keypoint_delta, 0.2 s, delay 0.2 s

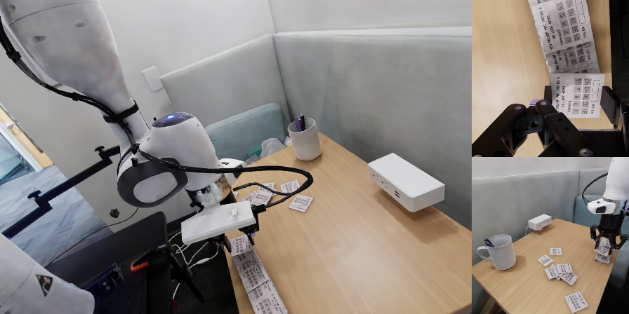R -167 452 387, -1 100 0, -100 -1 -6, 54. Camera 503, -19 49 85, 93 37 0

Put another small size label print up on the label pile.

R518509428481499519519501489
